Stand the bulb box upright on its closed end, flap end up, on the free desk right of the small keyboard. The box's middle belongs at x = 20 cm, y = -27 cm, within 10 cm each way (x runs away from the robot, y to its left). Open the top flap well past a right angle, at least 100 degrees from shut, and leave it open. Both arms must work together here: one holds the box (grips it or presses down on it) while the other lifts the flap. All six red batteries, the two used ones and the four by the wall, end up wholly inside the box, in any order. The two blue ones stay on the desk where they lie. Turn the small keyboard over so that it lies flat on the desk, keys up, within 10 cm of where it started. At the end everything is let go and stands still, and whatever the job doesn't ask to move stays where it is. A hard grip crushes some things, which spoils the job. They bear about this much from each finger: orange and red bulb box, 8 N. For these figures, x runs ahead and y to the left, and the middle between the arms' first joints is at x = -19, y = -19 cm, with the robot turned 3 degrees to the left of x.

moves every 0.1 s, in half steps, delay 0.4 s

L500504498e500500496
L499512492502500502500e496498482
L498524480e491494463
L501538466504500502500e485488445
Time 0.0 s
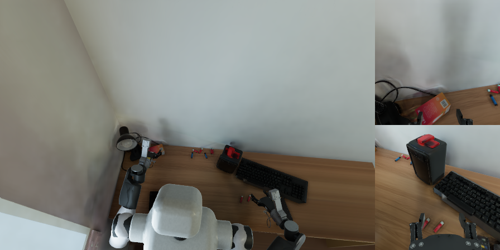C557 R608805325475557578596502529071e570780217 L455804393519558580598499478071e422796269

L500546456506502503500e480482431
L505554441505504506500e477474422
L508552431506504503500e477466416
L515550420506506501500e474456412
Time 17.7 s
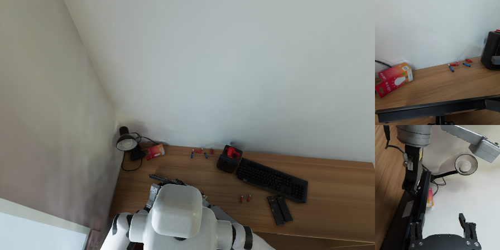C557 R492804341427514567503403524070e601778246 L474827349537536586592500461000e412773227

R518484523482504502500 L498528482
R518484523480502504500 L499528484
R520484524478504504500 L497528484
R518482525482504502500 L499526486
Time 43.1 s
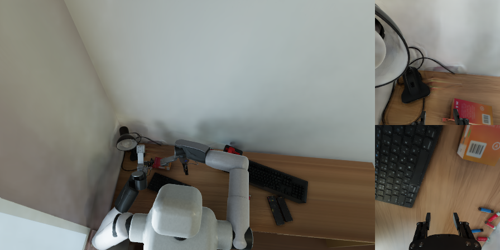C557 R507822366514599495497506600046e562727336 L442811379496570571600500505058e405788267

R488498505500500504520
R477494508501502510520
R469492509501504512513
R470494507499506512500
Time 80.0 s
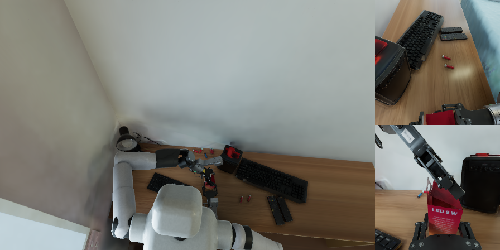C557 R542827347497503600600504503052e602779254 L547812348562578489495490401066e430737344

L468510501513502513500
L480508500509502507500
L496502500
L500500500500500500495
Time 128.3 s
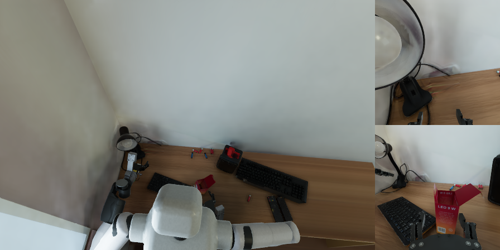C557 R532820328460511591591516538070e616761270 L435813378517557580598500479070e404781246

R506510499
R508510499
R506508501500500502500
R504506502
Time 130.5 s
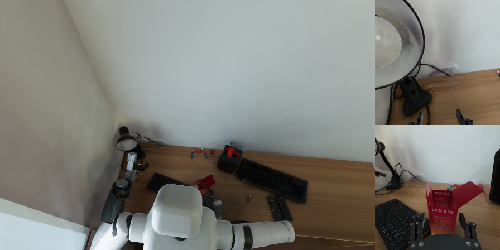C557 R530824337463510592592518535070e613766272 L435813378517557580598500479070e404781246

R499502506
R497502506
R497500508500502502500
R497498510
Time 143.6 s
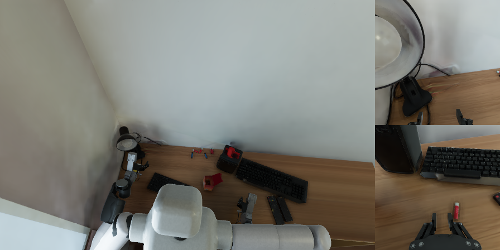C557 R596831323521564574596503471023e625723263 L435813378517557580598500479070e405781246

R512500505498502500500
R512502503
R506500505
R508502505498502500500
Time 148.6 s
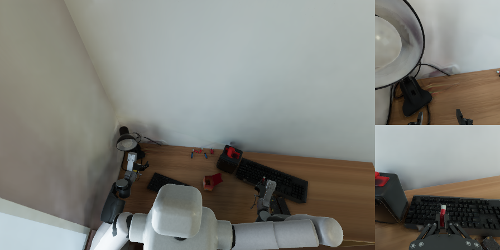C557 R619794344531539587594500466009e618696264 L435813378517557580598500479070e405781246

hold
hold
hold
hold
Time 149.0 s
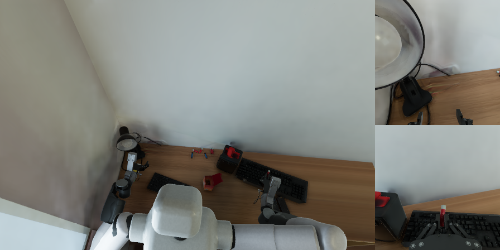C557 R621787347532533589594500466009e616694259 L435813378517557580598500479070e405781246

R496502500e500502498
R484504505500494502493e503506494
R471508515498488504493e505512488
R458508522500484504493e508522481
R442508529501480506493e512532477
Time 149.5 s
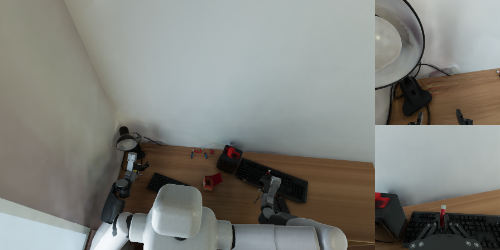C557 R621787347532533589594500466009e617695258 L435813378517557580598500479070e405781246

R425512535501474508493e514538477
R409508540503468508493e514546477
R391508540501462510493e516554479
R377502541501458510493e515560485
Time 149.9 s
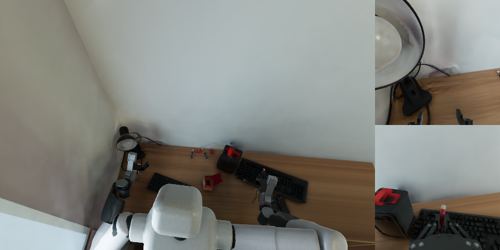C557 R612789351520535592598503478009e618699255 L435813378517557580598500479070e405781246

R363496540503454508493e516566495
R350492535503448506493e516570505
R342490526502444504493e513570515
R341484516502440500493e512568527
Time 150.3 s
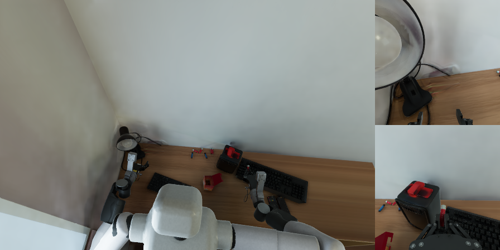C557 R589793358491537593599509506009e621709252 L435813378517557580598500479070e405781246

R340482502502436496493e509562539
R349482491501436492493e506554552
R362486478499436486493e503546562
R381490468500436480493e500532570
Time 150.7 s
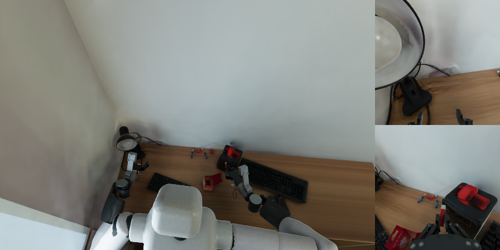C557 R556794361453538580588511546009e624722255 L435813378517557580598500479070e405781246

R405492464500438474493e497516577
R433496464497444466493e493500581
R459496469499448460493e489486579
R483500471498454456493e485474578
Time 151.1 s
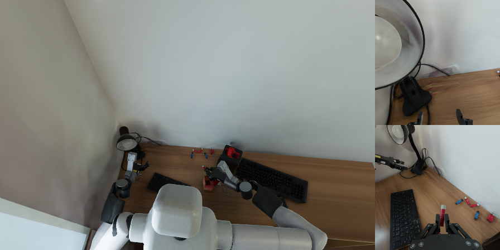C557 R527794354426547549558506582009e624730266 L435813378517557580598500479070e405781246

R506500479498462454493e482462572
R525496488498470452493e479452564
R542488498498478452493e477444556
R552480503498484452493e476438546
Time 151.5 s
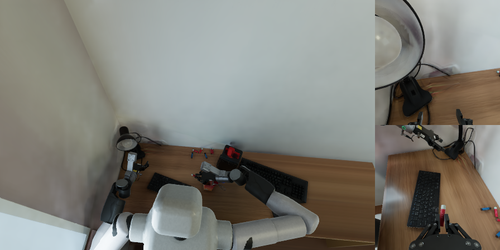C557 R519796345430570516523500597009e622729281 L435813378517557580598500479070e405781246

R559474509500490454493e475436538
R557468513502496458493e474436528
R556464515503502462493e476440520
R549462514503504466493e477446514
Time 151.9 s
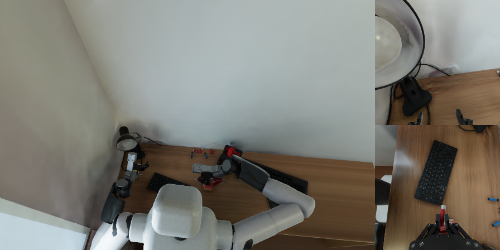C557 R527796342457590502505501600008e618720292 L435813378517557580598500479070e405781246

R543464512504506472493e481452508
R533470511504506480493e484460503
R525476508503504486493e488472501
R516486505501502490493e492484501
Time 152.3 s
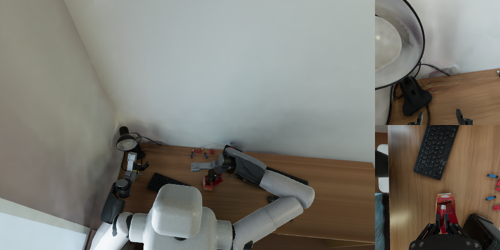C557 R539790343484599501505500600008e614709297 L435813378517557580598500479070e405781246

R506494503e496492500
hold
hold
hold
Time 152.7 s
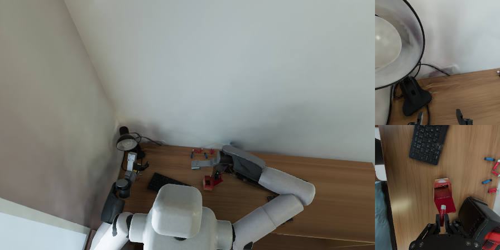C557 R544785345496600503508498600008e611703298 L435813378517557580598500479070e405781246

hold
R500510502
R500522502
R498532498
R498534496
R498534496e495498508
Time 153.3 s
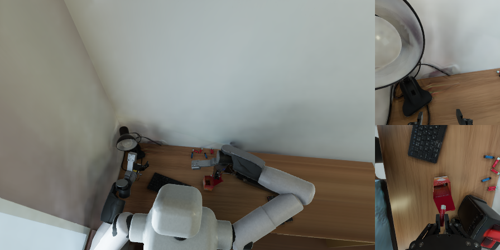C557 R544785345497600504508497600008e611702299 L435813378517557580598500479070e405781246

R498532496e493494507
R502516500
R500518500
R498526500
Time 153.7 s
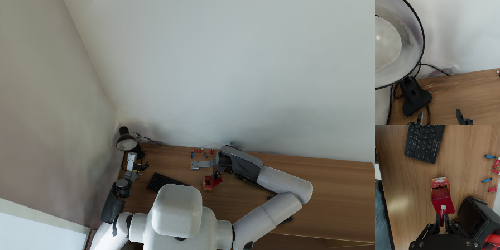C557 R544792345496600503509497600008e610704300 L435813378517557580598500479070e405781246

R498532496498498500493
R498532496e493498509
R500532498e491496511
R502530500
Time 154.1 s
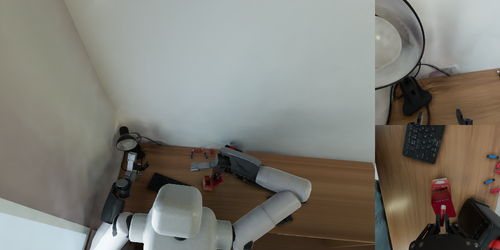C557 R544796346497600504509496600008e609704302 L435813378517557580598500479070e405781246

R500518500
R498522496
R498526500
R498532496498498500493
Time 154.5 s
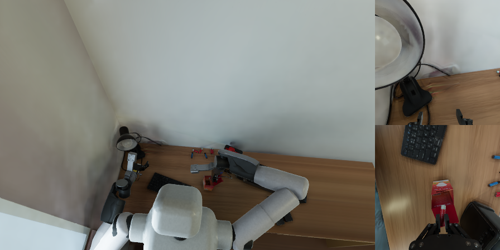C557 R544802346497600504508496600008e608705304 L435813378517557580598500479070e405781246

R498532498
R498532498
R498532498
R500522496
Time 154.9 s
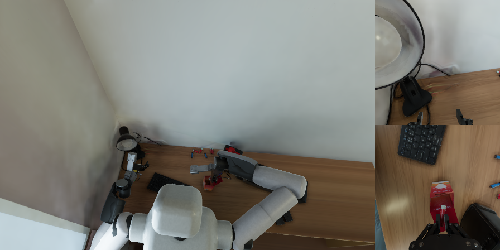C557 R544806346497600503507497600008e608707306 L435813378517557580598500479070e405781246

R500522498
R498526500
R500532498
R500534496
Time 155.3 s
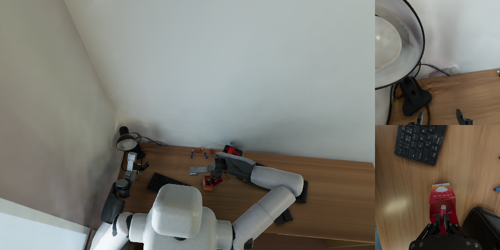C557 R543811346497600503507497600008e607710308 L435813378517557580598500479070e405781246

R500530496
R498528496
R498530498
R498524498
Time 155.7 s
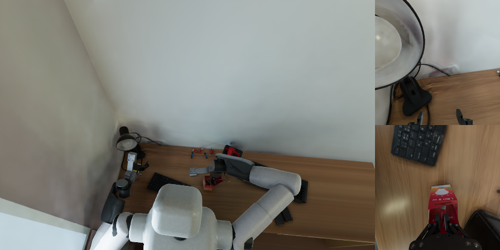C557 R543817347497600503507497600008e606712310 L435813378517557580598500479070e405781246

R500514496500498500514
R500504498500498502508
R500502498500500502505
hold
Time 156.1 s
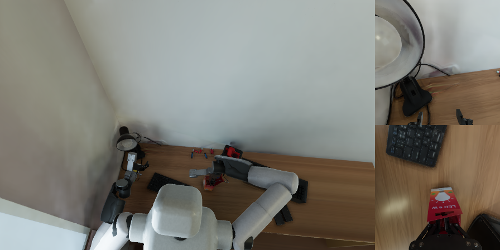C557 R543822347497600503507497600008e606715311 L435813378517557580598500479070e405781246

hold
hold
hold
hold
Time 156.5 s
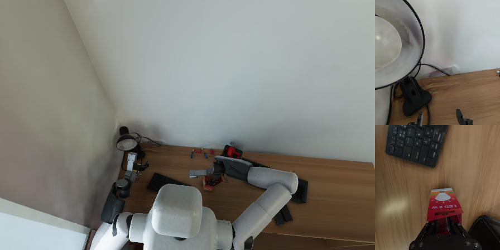C557 R543822347496600503507497600016e606715311 L435813378517557580598500479070e405781246

R500470500
R502440498
R501420514506508501520
R502418526508514503520
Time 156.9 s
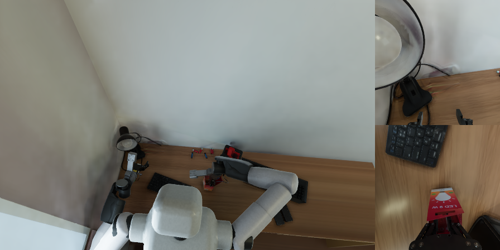C557 R543822346496600503507497600016e607714310 L435813378517557580598500479070e405781246

R503430534511522507512
R504442542515528509500
R504448542515530509500e514490473
R501448540513530511500e510486477
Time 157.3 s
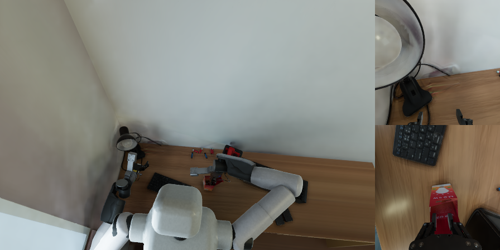C557 R544809347496600504512496599034e609711306 L435813378517557580598500479070e405781246

R508448541515530509500
R506448544515530509500
R503450540513530509500e505492486
R503450538513530509500e501482488
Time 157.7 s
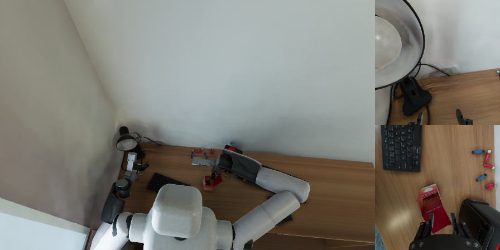C557 R544799354491599515533489594035e612709301 L435813378517557580598500479070e405781246

R506466528508516503500
R503486512
R502496504
hold
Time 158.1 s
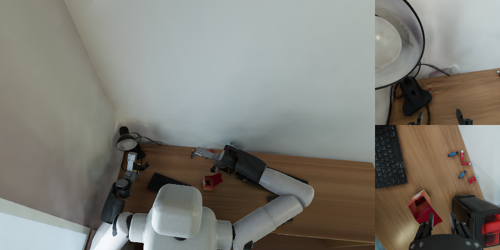C557 R545789362489596526555484582035e614709298 L435813378517557580598500479070e405781246

hold
hold
hold
hold
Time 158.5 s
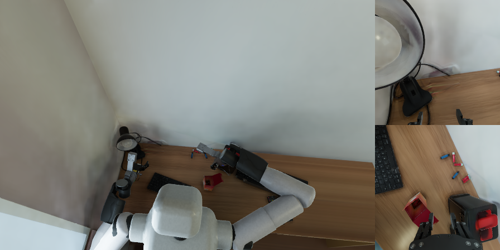C557 R545787363489596527556483581035e614708297 L435813378517557580598500479070e405781246

R496502504502500502500e500502502
R487506517505502506500e497504506
R479514532507504509500e493510517
R468524547509506513500e490516525
R459528560514510517500e487522531
R456532568516514519500e485526535
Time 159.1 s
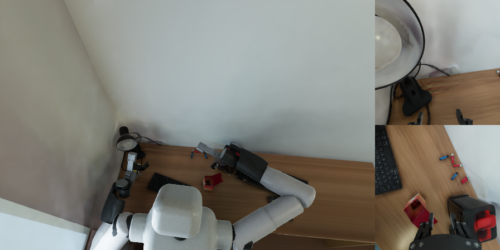C557 R544787366488595530557482580035e613708298 L435813378517557580598500479070e405781246

R456538576516518523500e481532540
R463544580516526525500e479540540
R473550581516532525500e478548542
R483558578514538523500e473554540
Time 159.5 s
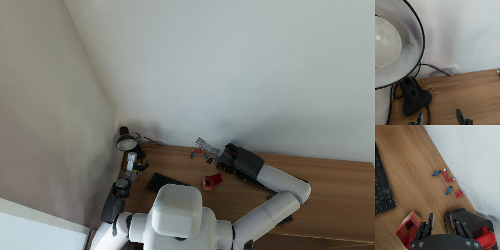C557 R537791379480589541565481574035e611712304 L435813378517557580598500479070e405781246

R498566572512544523500e471558539
R511572559512548521500e471562535
R528580546508552517500e470564529
R536588527503552516500e470566525
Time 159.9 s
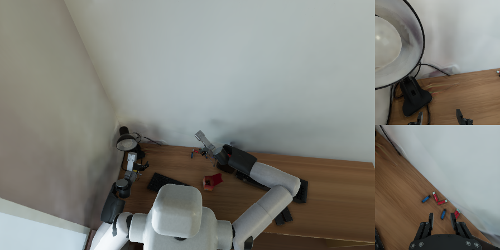C557 R531799398476577559583485554035e606720311 L435813378517557580598500479070e405781246

R545590512501554512500e471564519
R550592494499552508500e473562514
R546588480497548506500e475558508
R544580472495542506500e478550504
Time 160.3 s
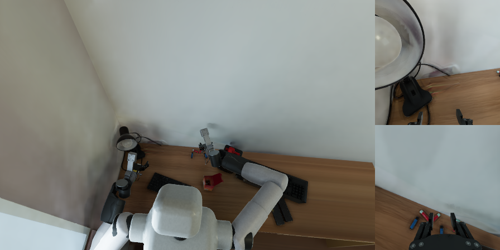C557 R537812410491569572598494517035e601732317 L435813378517557580598500479070e405781246

R535568469494534505500e482540502
R528550472496526502500e488530501
R512532481496514502500e492520499
R503516490498506500500e496508500
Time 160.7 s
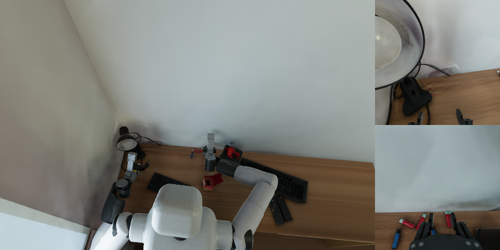C557 R548828408514569571598499481035e596742320 L435813378517557580598500479070e405781246

R502506496
R500504496
R502504496
R502504496
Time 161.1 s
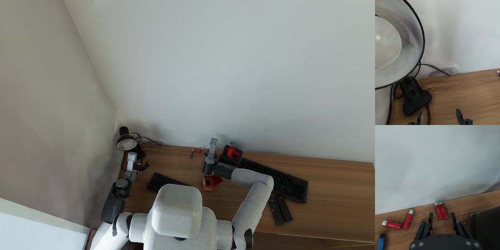C557 R552834405522570567595500469035e594747320 L435813378517557580598500479070e405781246

R502504496
R500504498
hold
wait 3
R503508508
